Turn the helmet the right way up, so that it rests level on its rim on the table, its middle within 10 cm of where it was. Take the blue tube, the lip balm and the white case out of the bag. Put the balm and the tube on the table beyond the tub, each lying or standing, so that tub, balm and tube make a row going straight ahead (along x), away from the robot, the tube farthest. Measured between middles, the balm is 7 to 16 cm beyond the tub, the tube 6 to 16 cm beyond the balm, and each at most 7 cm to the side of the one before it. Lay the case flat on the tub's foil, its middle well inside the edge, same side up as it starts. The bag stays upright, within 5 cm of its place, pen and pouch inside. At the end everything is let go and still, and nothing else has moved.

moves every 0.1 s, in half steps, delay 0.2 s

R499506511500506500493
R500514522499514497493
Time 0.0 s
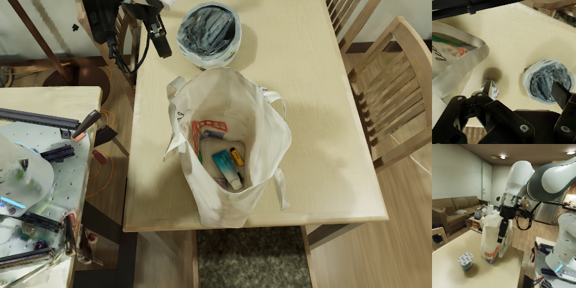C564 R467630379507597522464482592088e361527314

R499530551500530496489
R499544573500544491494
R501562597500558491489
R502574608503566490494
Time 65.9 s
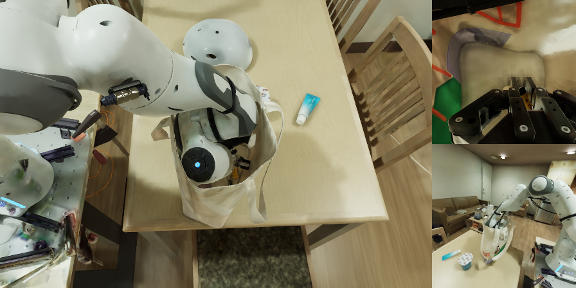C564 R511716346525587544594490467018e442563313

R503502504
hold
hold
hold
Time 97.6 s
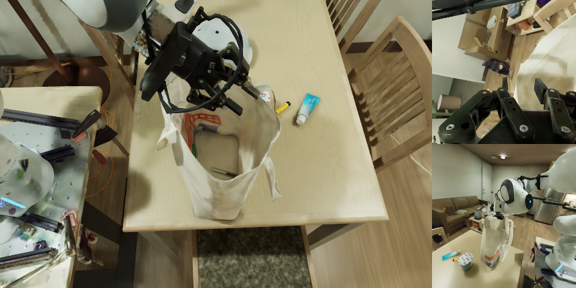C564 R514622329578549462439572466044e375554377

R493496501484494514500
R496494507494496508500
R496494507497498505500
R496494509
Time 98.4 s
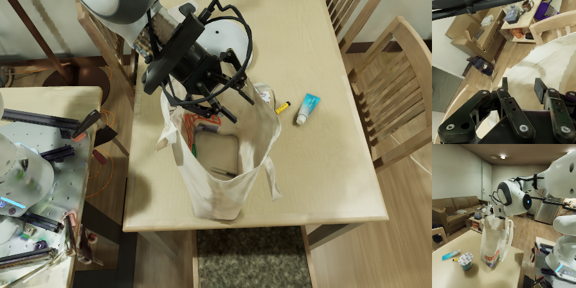C564 R512623328575551459434560454044e377557380

R499494497
hold
hold
hold
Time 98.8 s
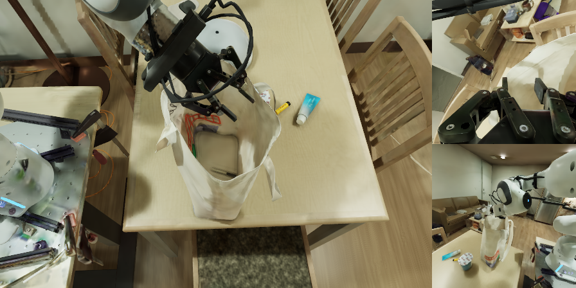C564 R512622328575551459434559454044e377557380

hold
hold
hold
hold
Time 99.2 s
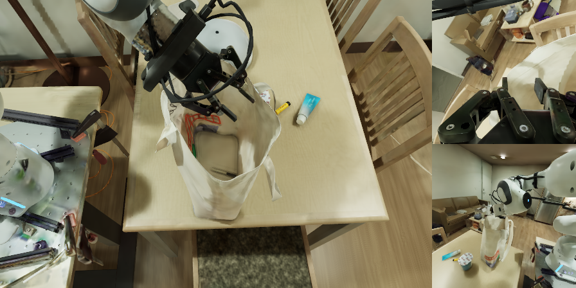C564 R512622328575551459434560454044e377557380

hold
hold
R500522500499500506505
R500542500500498513505
R503576499501496525500
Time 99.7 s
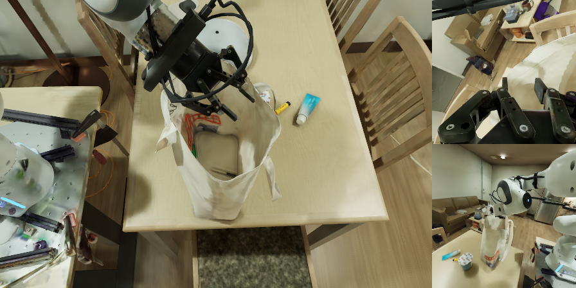C564 R512622328575552459434560454045e378557380

R509604500502494532500
R516618499506492537500
R521620499510492538500
R522610500513492538500
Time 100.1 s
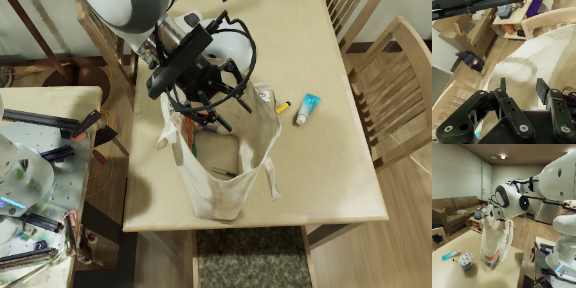C564 R511635326568559457427549452049e385558379

R525602504515492537500
R524588510515490532500
R522580513514490530500
R518572518513490527500
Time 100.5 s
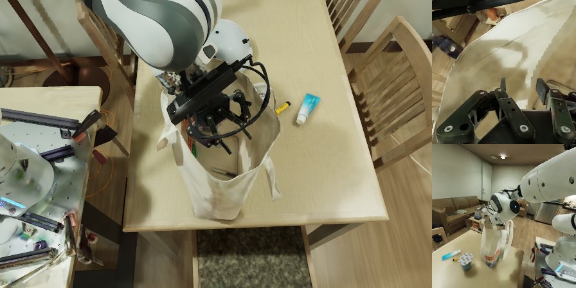C564 R512652322556572459419535452049e399558375

R516568521514490525500
R513560522512492521500
R513554524511494519500
R511548523511494514500
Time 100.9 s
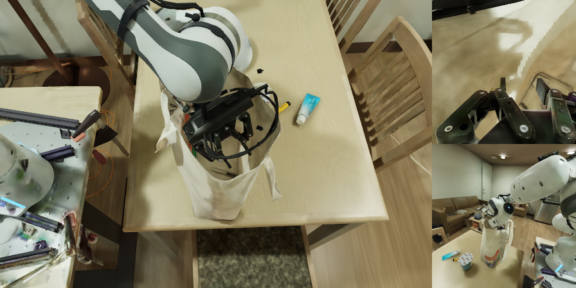C564 R512665320546580462416525452049e411559370

R512546521509494513500
R510548516508496511500
R509550513506496510500
R506550510507498508509
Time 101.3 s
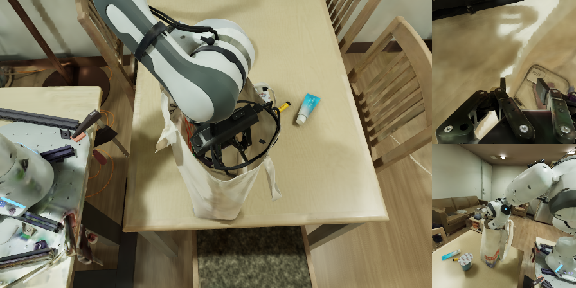C564 R511674319539585465414520453049e418561366

R506550510507498508509
R506548510507496508515
R509548509506494505508e537506467
R510550507505492507506e538508465
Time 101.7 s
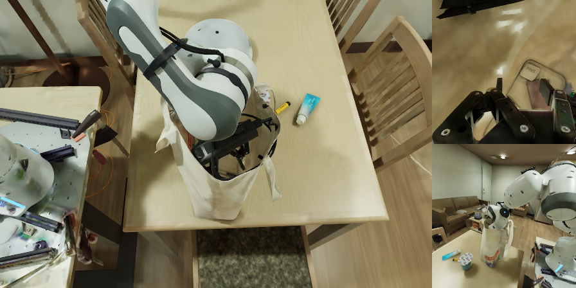C564 R508683318533588466413515454060e423564364

R512550504504490506500
R513546500500488504500
R513544500498486504500
R519526507500488500500
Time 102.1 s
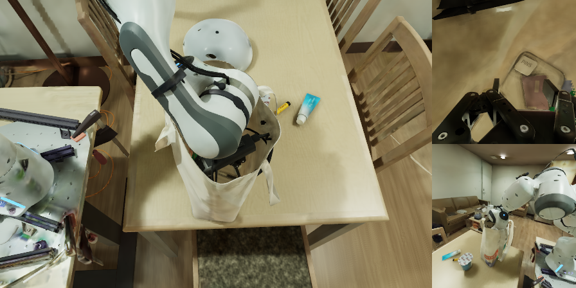C564 R505693316527591469412510454067e428567360

R524508514499490497500
R531492518500490496500
R534484521499490493500
R532484521501490494500
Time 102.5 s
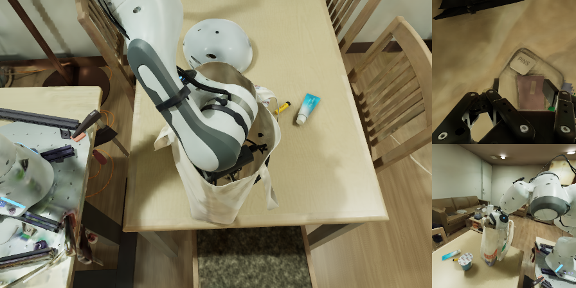C564 R503698314525592468412507453067e431569359

R532484521501490494500
R529486519501492494500
R520488514503496495500
R509490509
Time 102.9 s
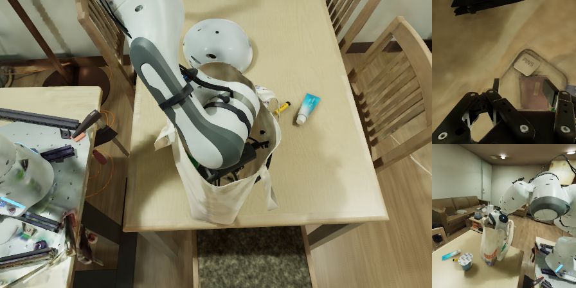C564 R506697315527591469414508449067e431569359

R502492505
R497494501
R496496500
R494500499
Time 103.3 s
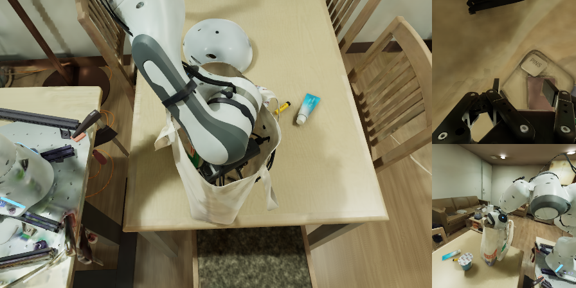C564 R508696316529591470415510449067e431568358

R492502498
R491504500
R494502499
hold
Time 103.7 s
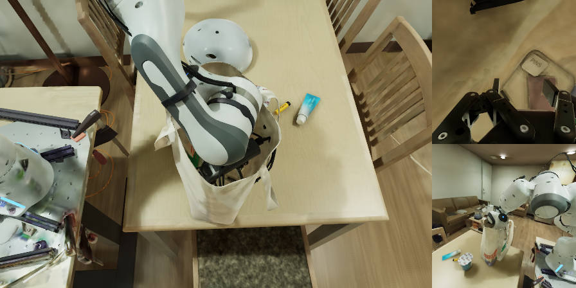C564 R508696316529591470414510449067e431567357

hold
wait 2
R499510497499500502495
R497522492498500504495
R495534488497500505500
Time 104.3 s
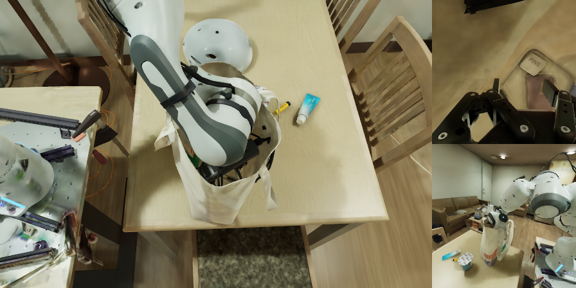C564 R507696316528591470414510449065e431567357

R493544483498500508500
R492552476497500510500
R493556474496500512500
R497556474495496511500
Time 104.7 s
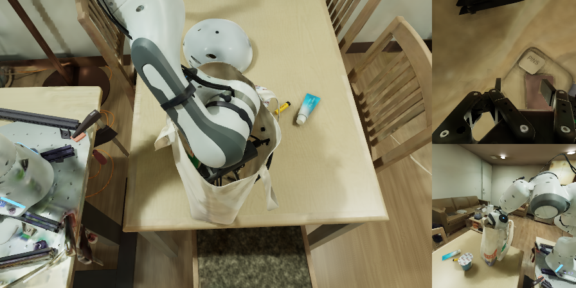C564 R505699316527592470414509450061e432568357

R501556476492492512500
R504558478488488510500
R505558476486484511500
R507558477484482510500
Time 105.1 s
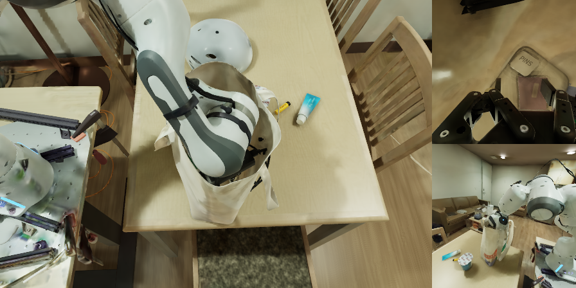C564 R503705313524592469414505449061e435572357

R505556476482480509500
R507550477482482509500
R506546479485482508500
R510534485487486507500
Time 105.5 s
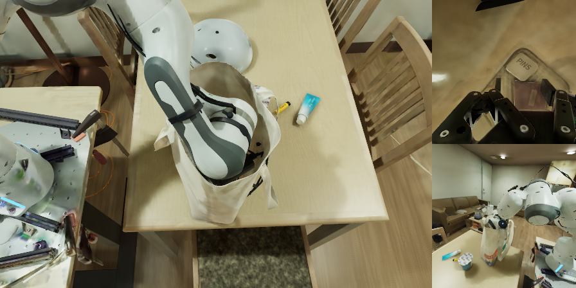C564 R503711310523591465417499444061e436577358

R510524489491490504500
R511516492494492504500
R511512492494494504500
R510512494496494504500
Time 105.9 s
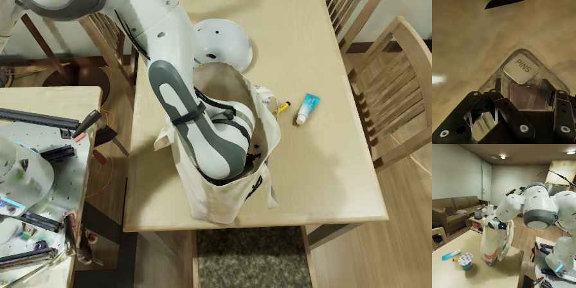C564 R503713309524590463420497441061e437580360

R508512493496494504500
R506512492496496504500
R502510492
R501504494
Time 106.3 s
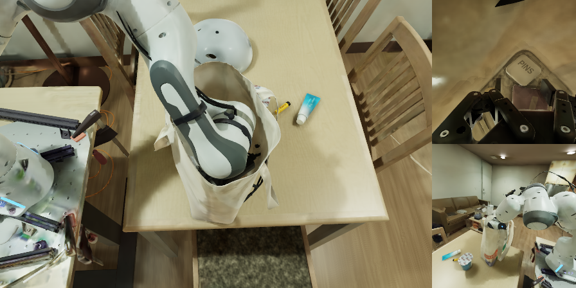C564 R504714309524589462421496439061e437582360

R497500496
R498496499
R500494500
R499496502
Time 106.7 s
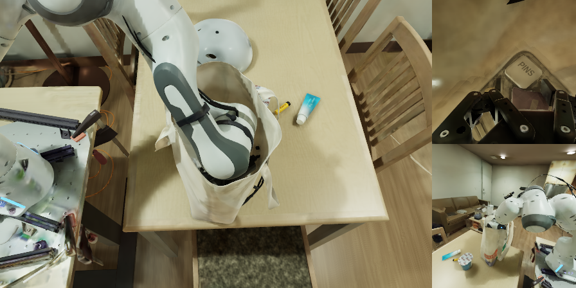C564 R504716308523589461422493438061e438584360

hold
hold
hold
R503500495496498498500
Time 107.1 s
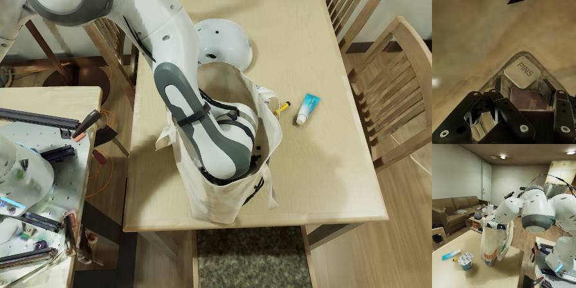C564 R504715308523589461422493438061e438584361

R506502487493494496500
R509504482489490495500
R512506477487488494500
R510506480489490495500
R505504485491492496500
R503502490494494495500
R504500493496496496500
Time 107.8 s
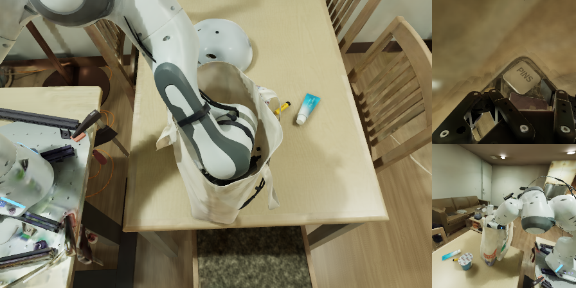C564 R505716306525588459423492436061e438585361

R503498495496496496500
R503498495496496496500
R500498496496496496500
hold
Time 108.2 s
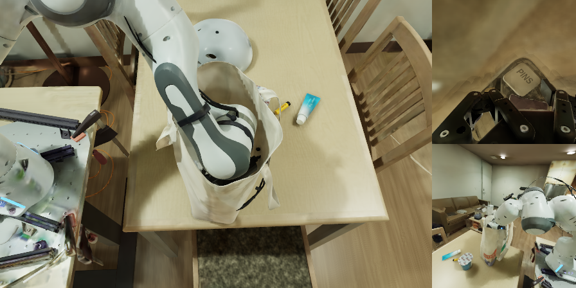C564 R506716305526587458424492435061e437586362

hold
hold
hold
hold
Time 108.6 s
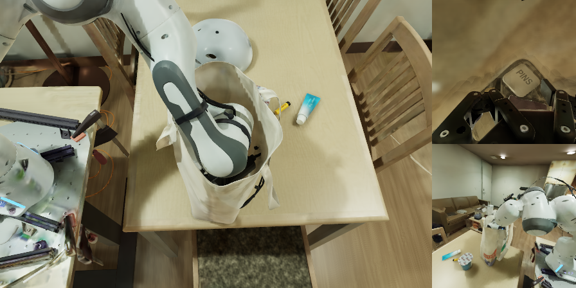C564 R505716305528586457425491434061e437586363

hold
hold
hold
R500500500502502501460
R501500503502502501460
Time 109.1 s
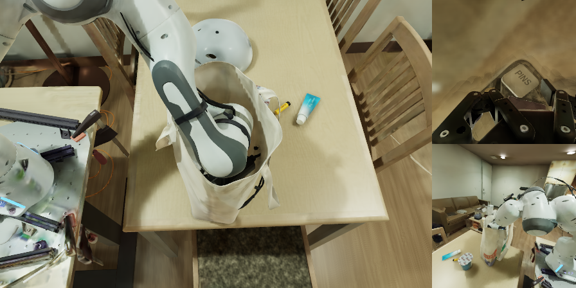C564 R505716305528586457425491434061e437585363

R501500503502500501460
R501500503502500501460
R501500503502500501460
R501500503502500501460
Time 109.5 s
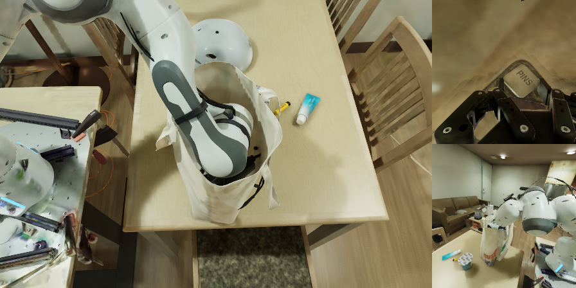C564 R505716305528586457425492435053e437585363

hold
hold
hold
hold
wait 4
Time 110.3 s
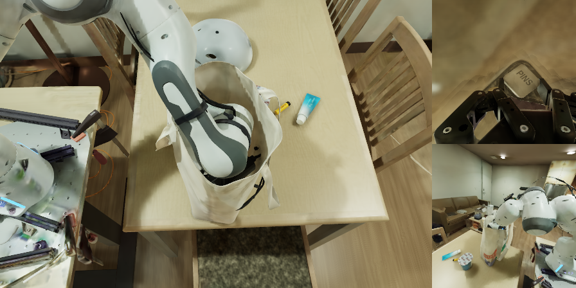C564 R506715305528586457425492435053e437585363

hold
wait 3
R498492504503510499490
R496482509504518497490
R497472514509524496490
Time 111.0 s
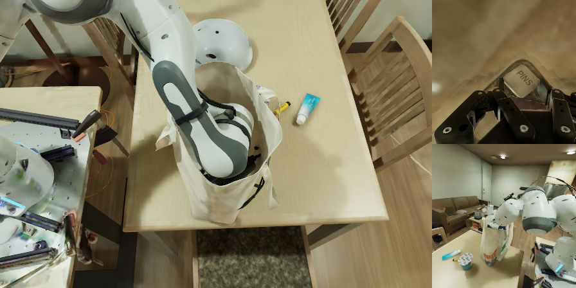C564 R505716305527586458424492435053e437585362

R500464518511526492490
R502462523513526491490
R503460526515524492490
R502470519511518492490
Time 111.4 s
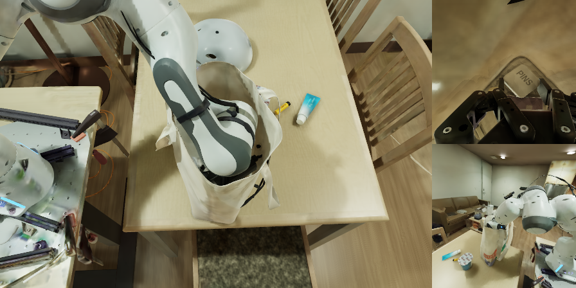C564 R505712307524588459418495443053e437583362

R501482512508512493490
R498492504504510496490
R494498499502508496490
R493502496502508496490
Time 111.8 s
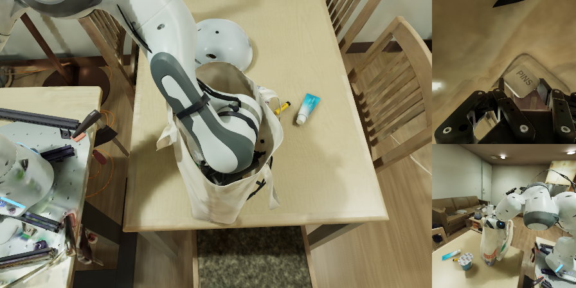C564 R506708310523590462416499446053e436580361

R495502497502506496490
R495500497499506497490
R497498496
hold
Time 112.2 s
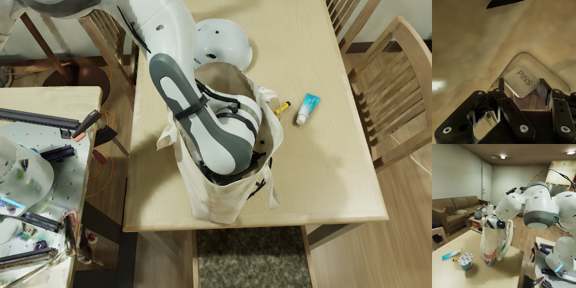C564 R505709310523590463414500449053e436580361

hold
hold
hold
hold
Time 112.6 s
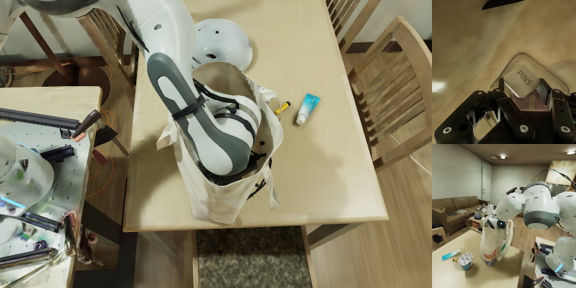C564 R505708310523590462414501449053e436580361

R502504496
R503504495
R502504496
R504504497
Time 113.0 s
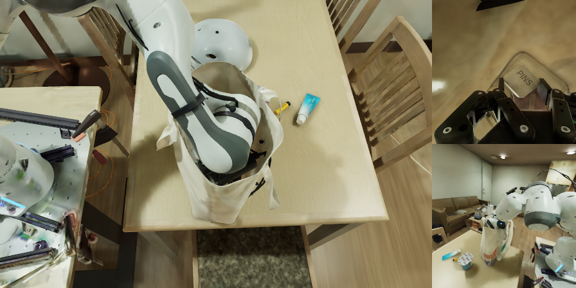C564 R505708310523590462414501449053e435580362

R503502499
R504500500
R505500503
R505500503
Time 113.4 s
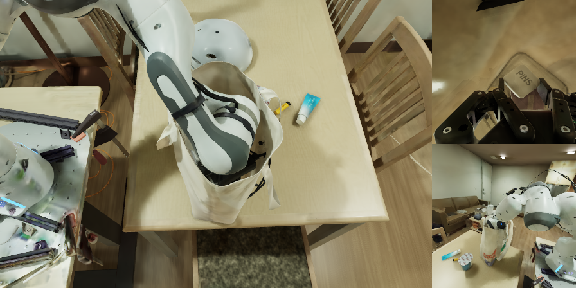C564 R504708309523589461414500449053e435580362

R505500503
hold
hold
hold
hold
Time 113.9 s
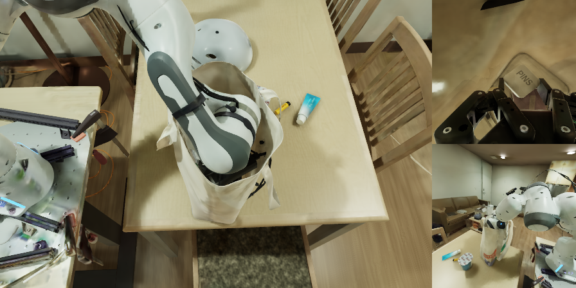C564 R505708310523589462414501449053e435580362

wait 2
R502482510506502496490
R505466521512504495490
R513444533518504491490
R518426545522506487490
R518412545521504484490
R513408540518504482490
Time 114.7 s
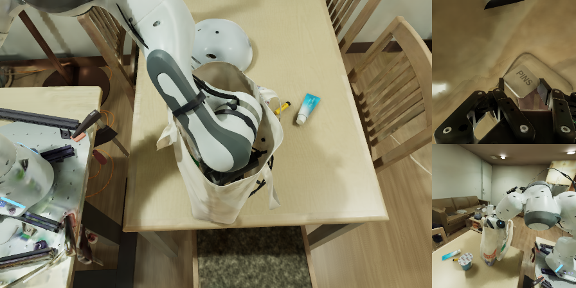C564 R508705313526590464413505450053e434577361

R507406535513500484490
R503410530509498482490
R499416529506496483490
R498420526504496484490
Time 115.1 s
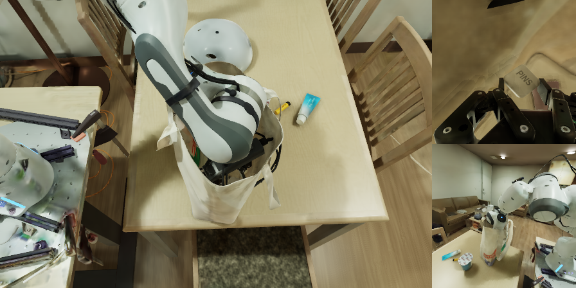C564 R512692318532590469413515452053e430568359

R496422521503496486490
R498424517501496485490
R498426513500496487490
R497426510500496487490
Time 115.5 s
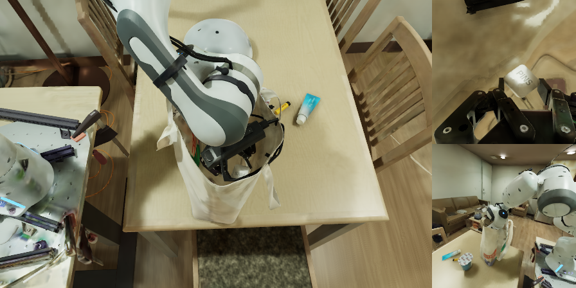C564 R515681321539587471415522452053e424562361

R494428508501496485490
R493428505501498485490
R488426505502500483490
R488424505503500481490
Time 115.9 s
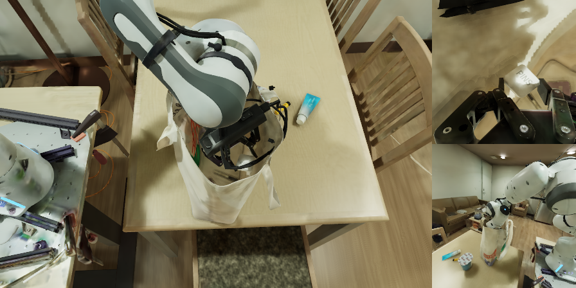C564 R517671323546584470418527451053e418557363

R487418504504502479490
R483416503507504477490
R481410502508506475490
R478404500512508472490
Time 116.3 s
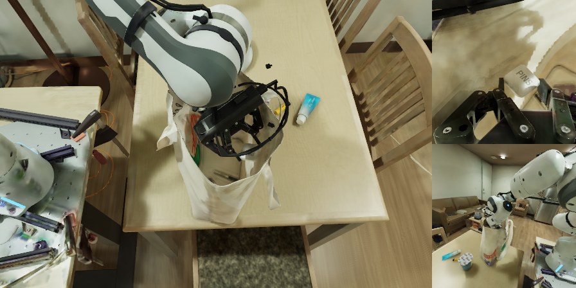C564 R519657325554578469420536452053e409553364

R477398502512510472490
R475396501513510470490
R478394500513510470490
R480394499511510470490
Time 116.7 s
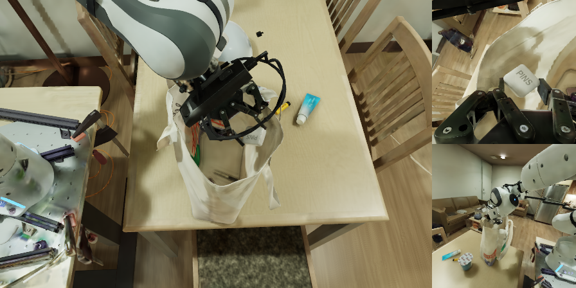C564 R519639327564570470425551458053e397547365

R486400524507500472490
R490406547503492472490
R498424584494478477490
R504440609486470479490
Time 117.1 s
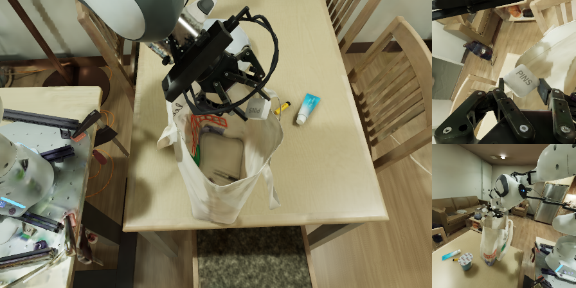C564 R519619333575560473434565462053e384544366

R513470627478466487490
R520490635470464492490
R528522637463462497490
R535548636458460504490
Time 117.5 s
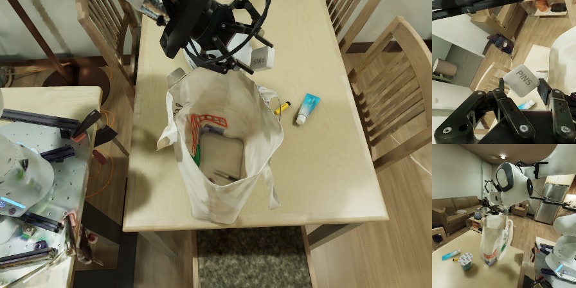C564 R521608355585551484449569449053e376544367

R537584623453462508490
R542606608452462512490
R541634583450464515490
R539650569450464520490
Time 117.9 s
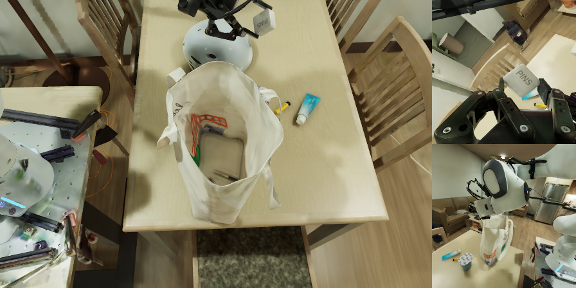C564 R523615380586550494461558428053e378550373

R533664546451464522490
R530672530452464525490
R523676512454464529490
R520676501458464530490
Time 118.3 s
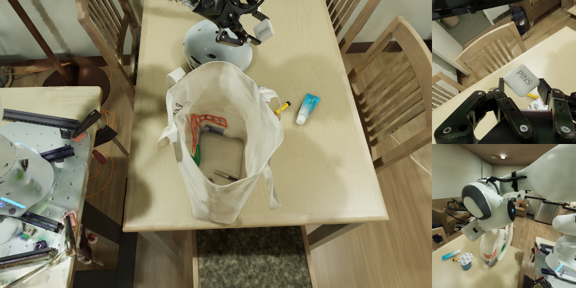C564 R526639391581558497471536411053e389558378

R517674493461464534490
R516670490462462535490
R514664489463462538490
R510660489465462538490
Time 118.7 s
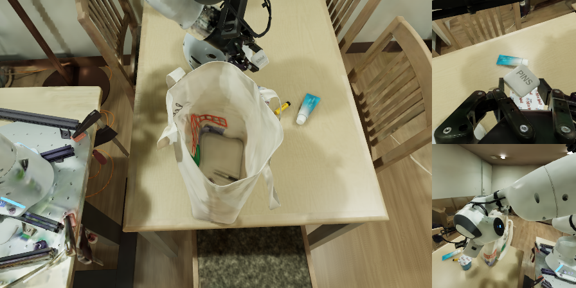C564 R527666392571570497483514402053e404566379

R510632494471468535490
R510604498477472529490e578580487
R510570503483478521490e553564493
R507546508487482516490
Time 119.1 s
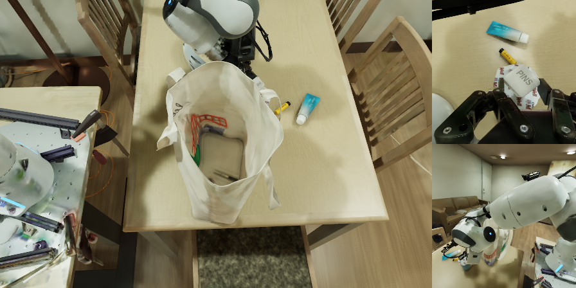C564 R527689389559581496497497400053e417575376

R508520506493486510490
R510502507496490507490
R508494506498494504490
R506494505
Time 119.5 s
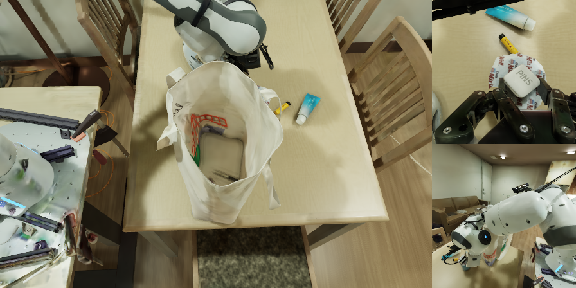C564 R527695389554584495503492400053e422582376

R505494503
R505494503
R506494501
R505494498
